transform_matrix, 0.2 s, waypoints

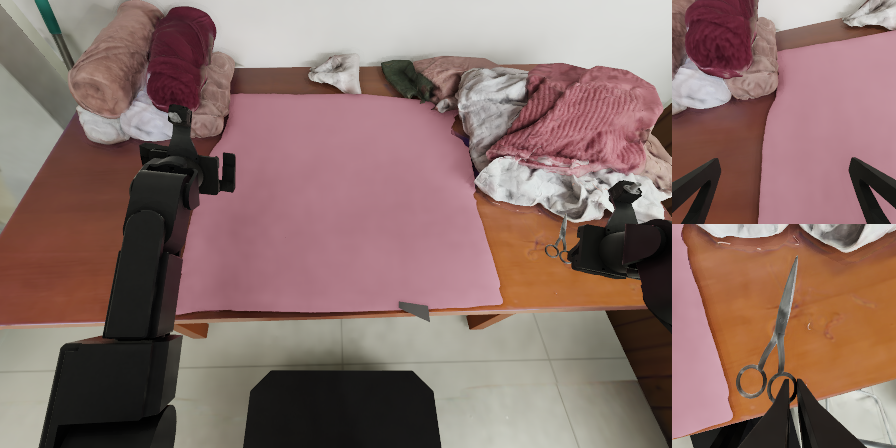R 431 -390 97, 36 -8 -93, -23 -97 0, 6. L 611 278 143, 86 10 -51, 0 -98 -18, 99. Base. Camera 219 26 567, 51 0 -86, 0 -100 1
right matrix: 0.906 -0.229 0.356 0.431 -0.212 -0.973 -0.085 -0.390 0.366 0.001 -0.931 0.097; gripper: 0.006
left matrix: 0.517 0.004 0.856 0.611 -0.155 -0.983 0.098 0.278 0.842 -0.183 -0.508 0.143; gripper: 0.099
base: 0.000 0.000 0.000

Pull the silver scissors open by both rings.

right matrix: 0.905 -0.228 0.360 0.432 -0.211 -0.974 -0.086 -0.390 0.371 0.002 -0.929 0.099; gripper: 0.000
left matrix: 0.519 0.004 0.855 0.611 -0.154 -0.983 0.098 0.278 0.841 -0.182 -0.510 0.143; gripper: 0.098
